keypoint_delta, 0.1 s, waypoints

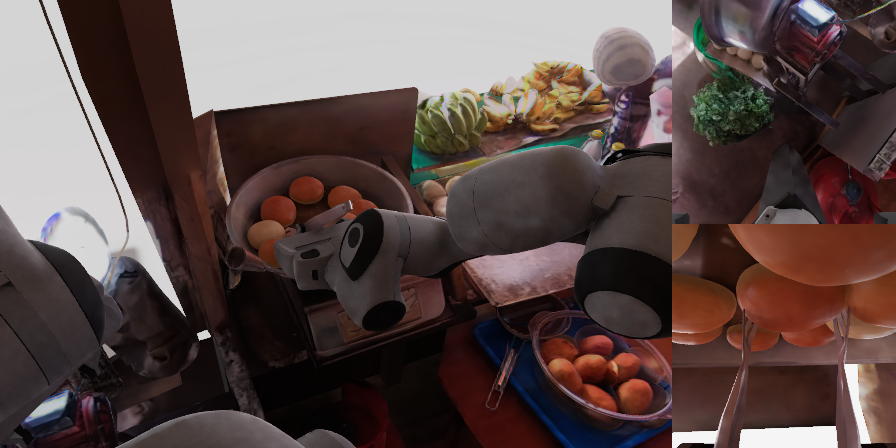R -32 736 805, -37 18 91, -93 0 -37, 57. L -307 576 342, 1 100 0, 50 0 87, 78. Camera 983, 0 67 74, 100 0 0

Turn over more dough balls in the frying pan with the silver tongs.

R497411523504548485512549490 L500500500500500500500500500
